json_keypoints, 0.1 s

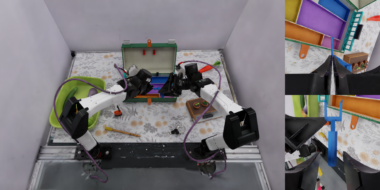R 279 -75 190, 31 77 -56, 10 -61 -79, 42. L 320 -7 176, 69 -25 -68, 31 -75 59, 3. Camera -209 11 972, 51 3 -86, 1 -100 -3
{"right": {"points": [242.2, -168.1, 256.7, 275.9, -56.6, 214.3, 281.8, -94.2, 165.4]}, "left": {"points": [237.1, 23.4, 257.5, 323.4, -15.1, 182.7, 316.4, 1.8, 169.3]}}

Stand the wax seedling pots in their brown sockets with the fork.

{"right": {"points": [248.6, -159.3, 250.3, 284.6, -48.5, 207.6, 290.2, -86.8, 158.7]}, "left": {"points": [237.1, 23.4, 257.5, 323.0, -14.1, 181.9, 316.8, 0.8, 170.1]}}
